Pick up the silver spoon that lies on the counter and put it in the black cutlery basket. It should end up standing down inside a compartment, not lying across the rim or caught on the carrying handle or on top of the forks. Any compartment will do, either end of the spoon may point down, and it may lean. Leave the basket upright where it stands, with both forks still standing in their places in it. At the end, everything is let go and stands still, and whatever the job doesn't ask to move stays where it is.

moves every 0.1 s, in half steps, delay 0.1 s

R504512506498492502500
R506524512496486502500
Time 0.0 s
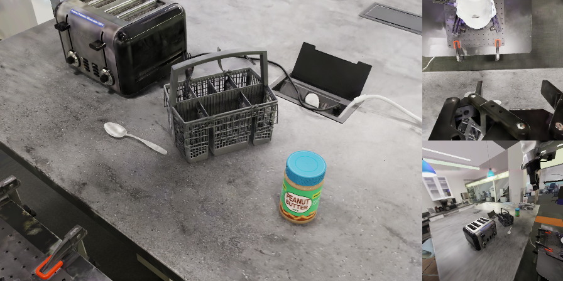C541 R413562412482597484424496565088e367504321

R512544522494472504500
R519560530492464504500
R525574538490456504500
R527582542488450504500
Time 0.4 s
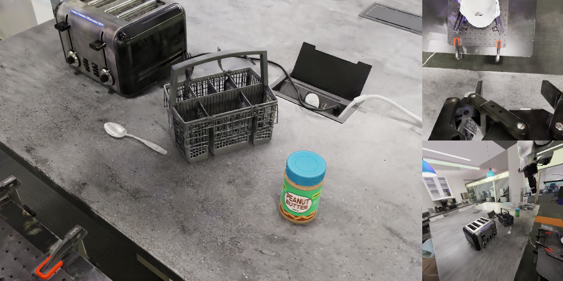C541 R414568415482596480417496556088e370502324

R529586545488448504500
R529584547488446502500
R529584547488446502500
R527582546486446502500
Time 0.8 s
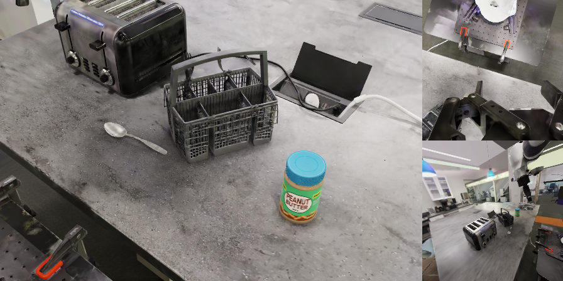C541 R417580421486594470406497534088e378498334

R527580546486446502500
R529578551486446500500
R529576553488444500500
R531572557488446500500
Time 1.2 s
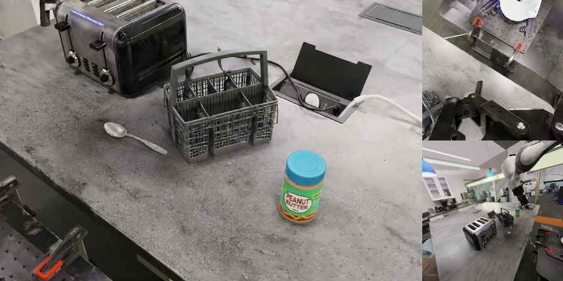C541 R420593427495592461400498509088e384496346

R531572557488446498500
R531572559486446498500
R531574559486446498500
R529576559486446498500
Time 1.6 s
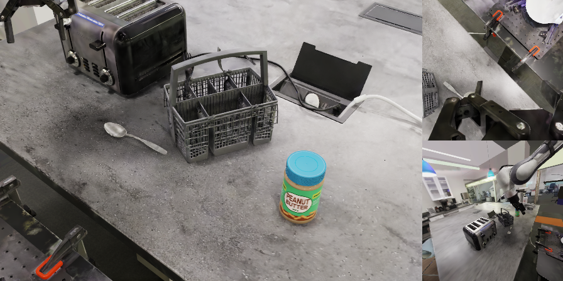C541 R423605433507589455402499483088e389496357

R531576561488446496500
R531576561488446496500
R529576559488446494500
R529576559488446494500
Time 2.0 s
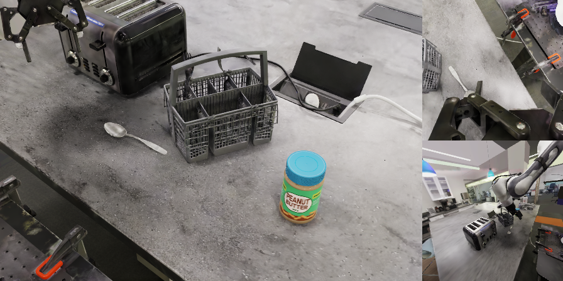C541 R427617440521586453409499458088e393498369

R529578559490448494500
R529578559490448494500
R529580557490448494500
R529580555490448492500
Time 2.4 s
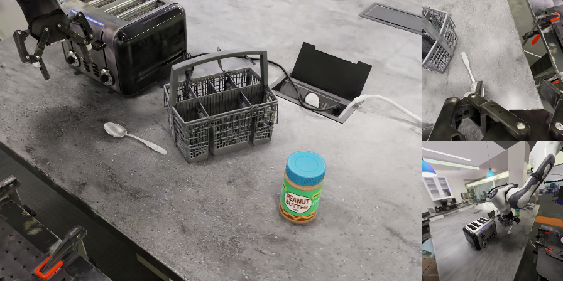C541 R430629446537582456423500436088e396501380

R529580553490448492500
R527576548492450492500
R523558540494462496500
R521548534496472498500
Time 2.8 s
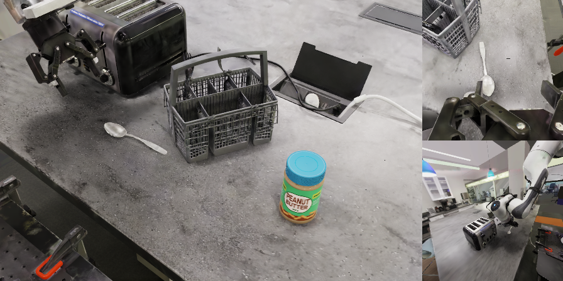C541 R434641452551578464442500419088e398506389

R521538530498482498500
R522532528500486498500
R520530526500488498500
R518526524500490498500
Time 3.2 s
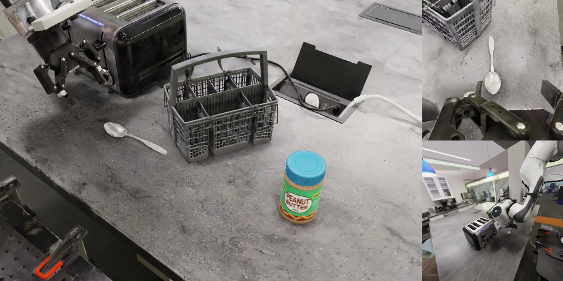C541 R436648454555577467450499414088e400509394

R516522522500494498500
R516520520
R516518520
R516518518
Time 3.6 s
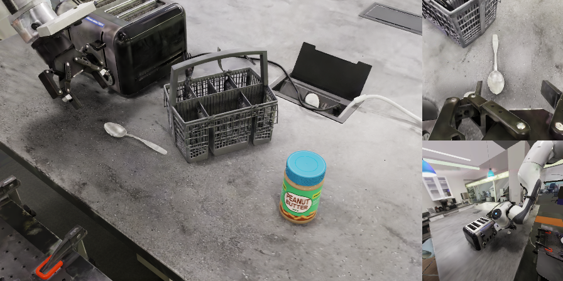C541 R437651455556576468452498412088e401511396

R514516518
R512512516
R510508514
R508504514
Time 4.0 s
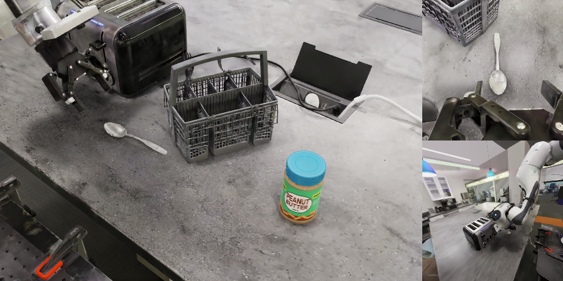C541 R438653456556576468452498412088e402512398

R508502514
R508500514
R508500514
R506500510
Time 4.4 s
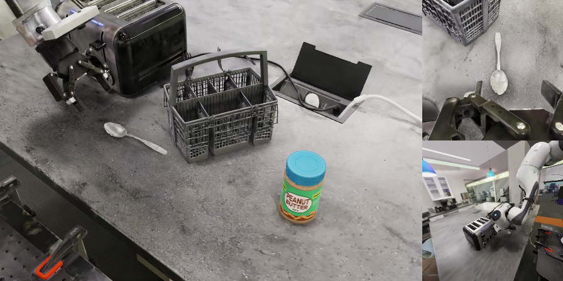C541 R438653456556576468452498412088e402513398

R504502506
hold
hold
hold
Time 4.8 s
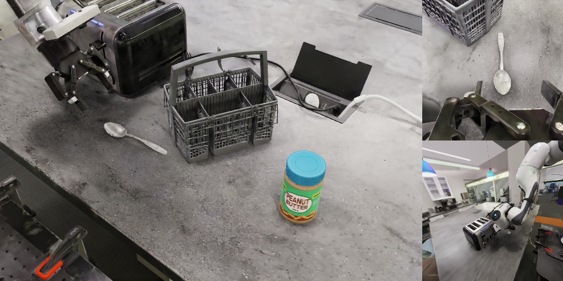C541 R439653457557576469452500412088e402513399

hold
hold
R508524498502500500486
R518552498502502502486
R524570492500502502489
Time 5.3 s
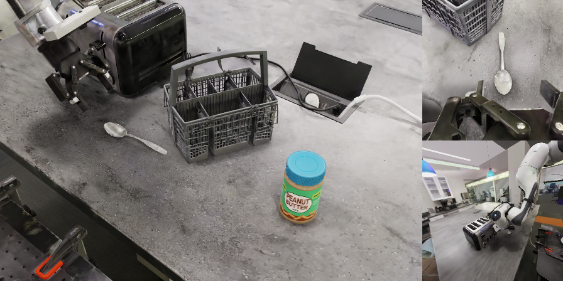C541 R440654458557576470453500412080e402514400

R524574490
R522568492500504502500
R514546498
R512536500
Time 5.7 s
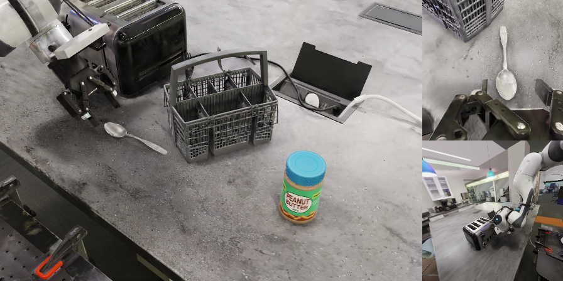C541 R443664456556577469452500412074e404518404

R512526500
R512524498
R510522496
R510522494
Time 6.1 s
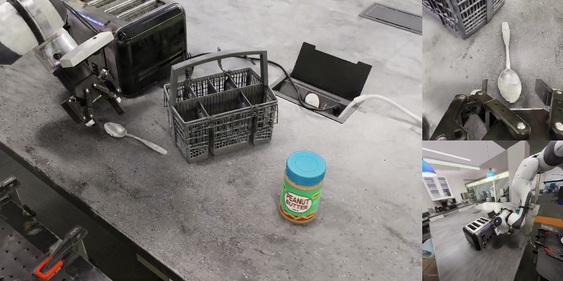C541 R444669456556577469451500413074e406521407

R508518496
R508518496
R508518496
R508516496
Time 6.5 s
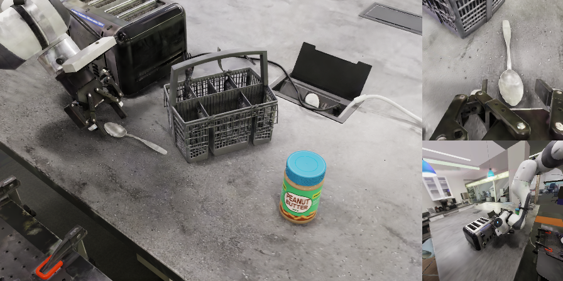C541 R445671455556577469451500413074e406522408

R506512498500502502460
R504508498500502502460
R502504500500500502460
R502502498500500502460
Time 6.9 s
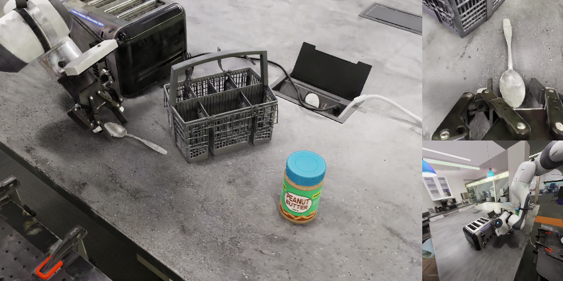C541 R446673455556577469451500413055e407523409

R502502498500500502460
R500502498500502502460
R498502498500500502463
R496502500500500502463
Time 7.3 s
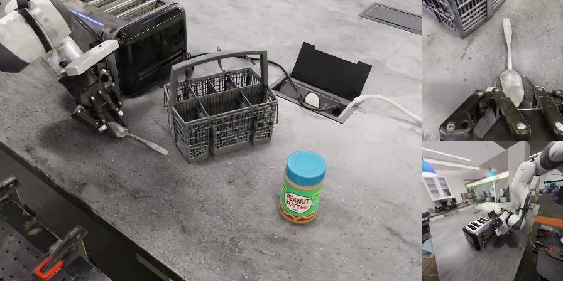C541 R447673455556577469451500413037e407523409

R496502500500500502463
R496502500
R496502498
R496502498
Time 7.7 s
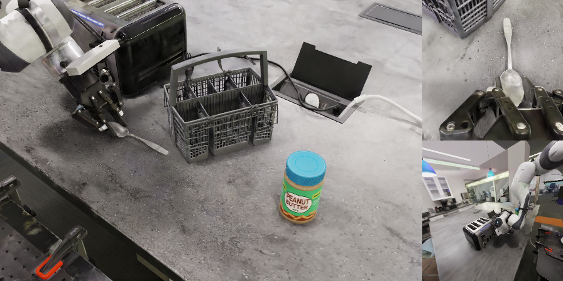C541 R447673455556577469451500413037e408523409

R496502498
R496502498
R496502498
R496502498
R496502498
R496502498
R496502498
R496502498
R496502498
R496484498
R496466498
R496436498504504510490
R500408494510510516490
R504380488516516526490
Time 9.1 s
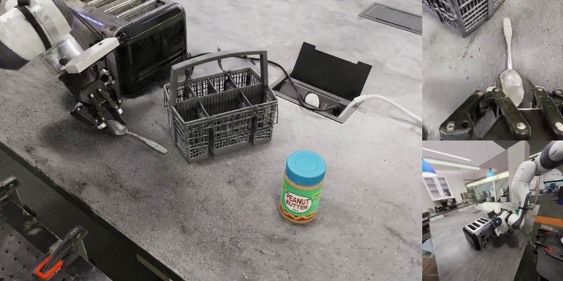C541 R446671456554578469450500413037e408522407

R506364478519520534490
R507358470523520536490
R505358464525520536490
R503362458527520536490
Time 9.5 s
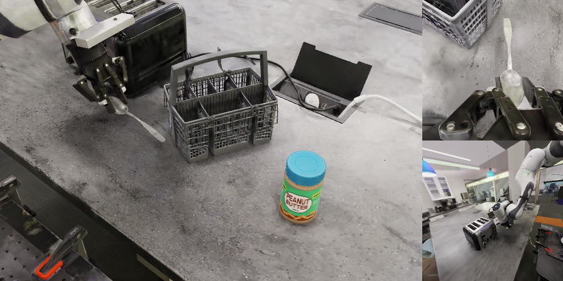C541 R448655458537589473441500419037e409512394

R501368454527520534490
R505372452529520535490
R507376450531520533490
R513382446533520533490
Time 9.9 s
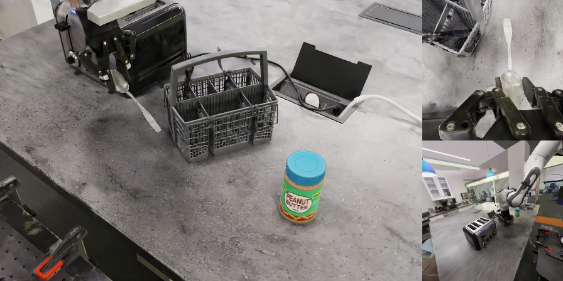C541 R452637454517597483431499427037e405502377

R517386444535518531490
R523392438536518529490
R525396434536518529490
R529404432536520529490
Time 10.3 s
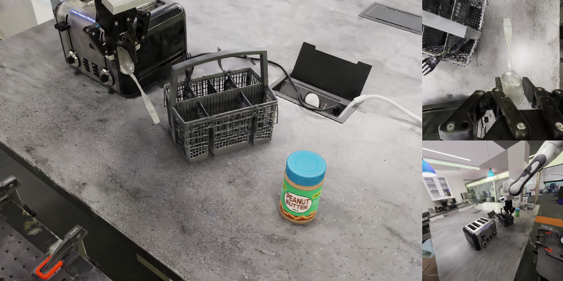C541 R458622449501600499423501436037e398497364

R533408433537520531490
R537420439538518529490
R541428447538516527490
R527446462530510523490
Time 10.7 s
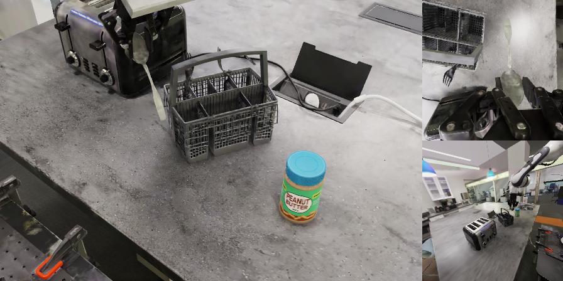C541 R468610439490598518416501446037e394496355

R530452473532510523490
R540454483534510523490
R538458491530508519490
R550460493532510519490
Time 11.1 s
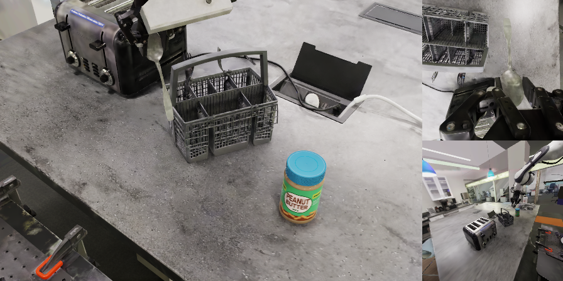C541 R475605433484593532411501454037e394496352

R554466499532508519490
R554472503530508519490
R538478507524504514490
R532482509520502512490
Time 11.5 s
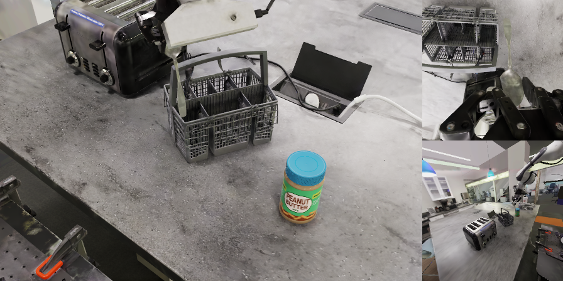C541 R484601430481587545408501460037e398496352

R526482512520500510490
R524480512520500510490
R522478510520500508490
R520478508518500508490
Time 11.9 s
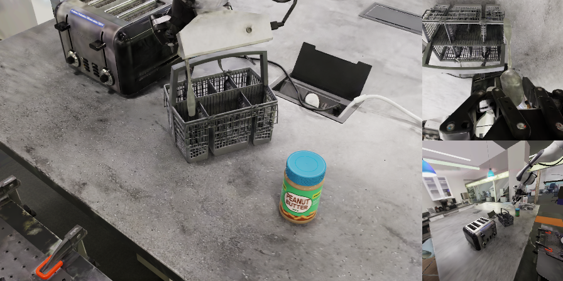C541 R489601430480584551407500464037e401497354

R512480510516498508490
R510480510514498506490
R510480510514498506490
R510480508516498506490
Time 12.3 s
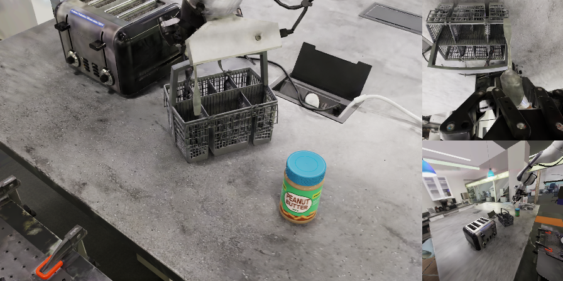C541 R492601429480581555406500466037e404497354

R508480508516498506490
R504480508514498506490
R500482512510496504490
R496482514510496504490
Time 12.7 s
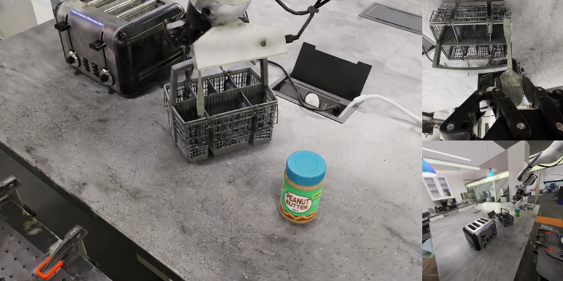C541 R494600428480579557406500467037e405497355

R494480516510494504490
R494480516510494504490
R496484512508496502490
R498490508
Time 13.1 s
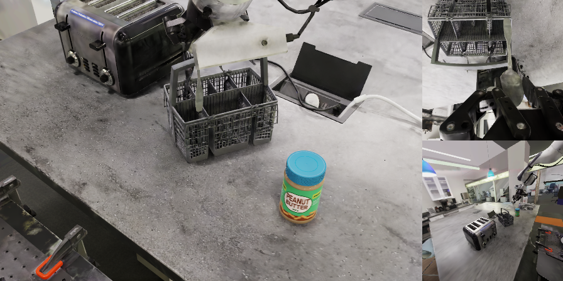C541 R494599429478578559406500466037e405497355

R498496506
R498500504
hold
hold
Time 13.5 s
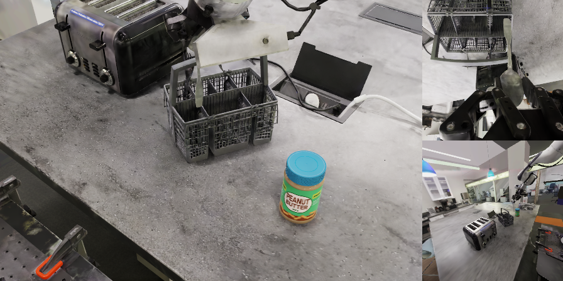C541 R494598430477576560406500465037e405497355

hold
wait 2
R496502516506500502490
R491504532512500504490
R487524544520498508490
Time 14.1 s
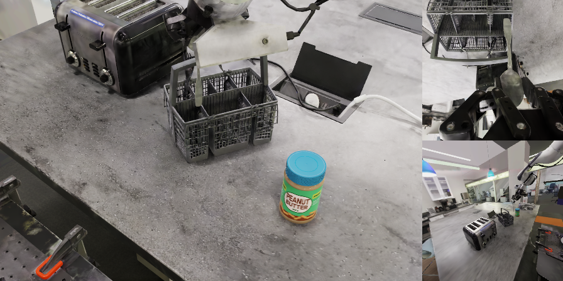C541 R494598431477575562406500465037e406498356

R485542546526498510490
R491564530522498510490
R496580514516498508490
R496588502508500504490
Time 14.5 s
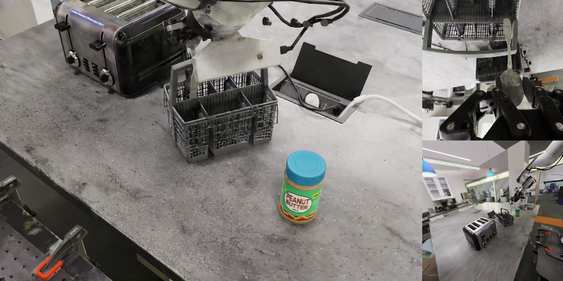C541 R492603438474566570406500465037e411499359

R496590498
R494594498
R496598496
R498576496
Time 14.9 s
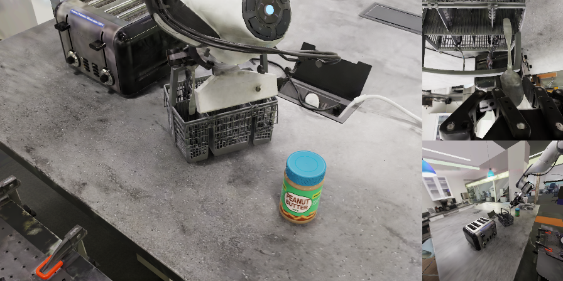C541 R492615439472563572407499464037e418502365

R496572496
R498564498
R498560500
R498552500
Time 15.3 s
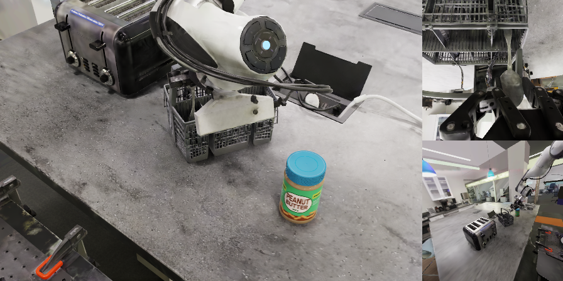C541 R491626439471563572407499464037e423505369

R498546500
R500538500
R502532500
R502530500
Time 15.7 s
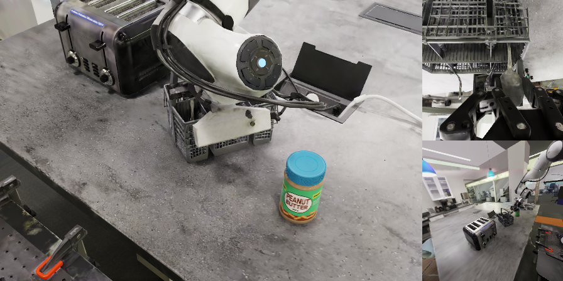C541 R491632439471563572407499464037e425508371

R504528498
R504522498
R504522498
R504522498
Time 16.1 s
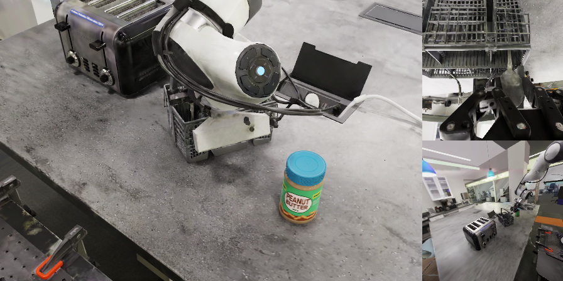C541 R490635439471563572407499464037e427509373

R502520498
R502516498
R502512498
R504508498
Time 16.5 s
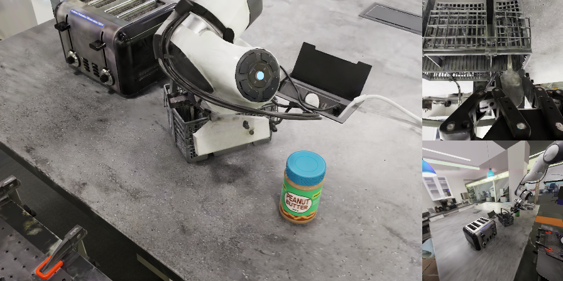C541 R490636439471563572407499464037e428509373

R504506498
R502504498
R500504498
hold
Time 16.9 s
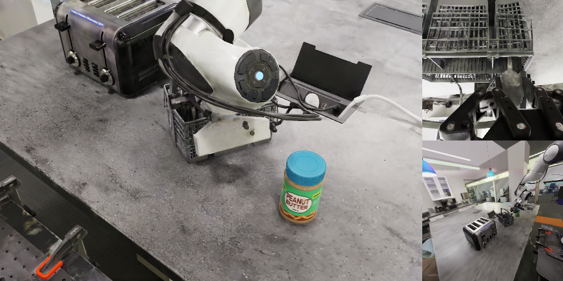C541 R491637439473564572407500464037e428510373

R496502498
R496500498
R496500498
R496500498
R496500498
R496500498
R496500498
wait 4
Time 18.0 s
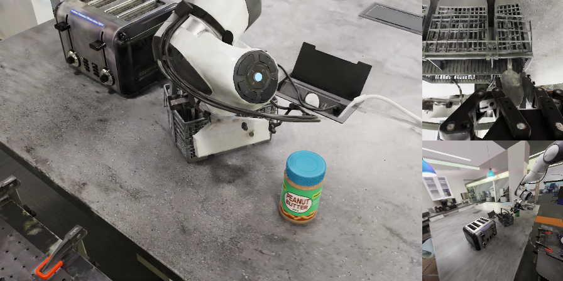C541 R491638439473564572406500465037e428510373

R498498500500500500529
R498498500500500500529
R500498500500500500529
R500498500500498500521
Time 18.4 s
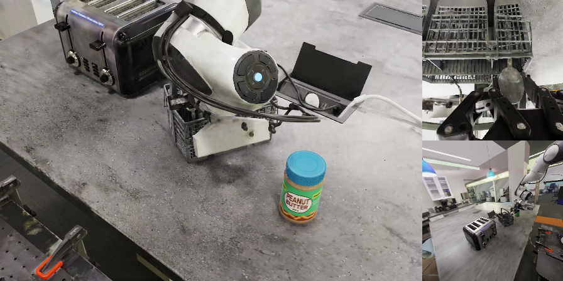C541 R491638439473564572406500465050e428510373

R500498500500498500511
hold
hold
hold
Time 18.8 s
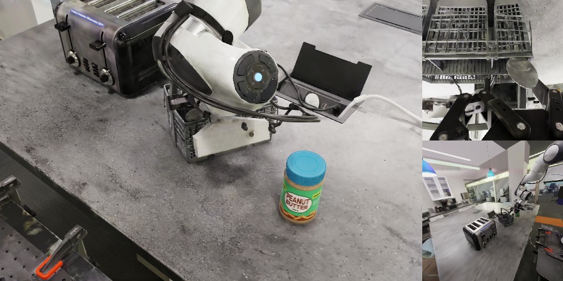C541 R491638439473564572406500465066e428510373

hold
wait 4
R504484490
R508470480
R515446464
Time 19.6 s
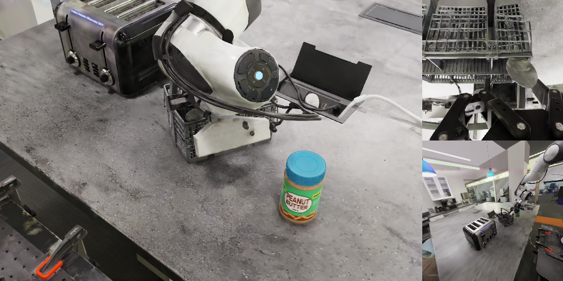C541 R491637439472564571407500464066e428509372

R519424450
R521402442502504504500
R521386438502506504500
R515390448502504506500
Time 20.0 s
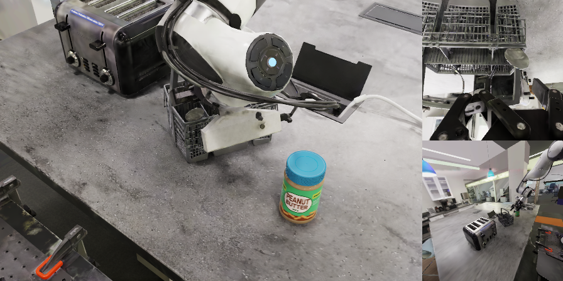C541 R494628432472565571407502462066e424506368

R509402458500504506500
R502428472500504506500
R502450482500504506500
R498474490498502506500
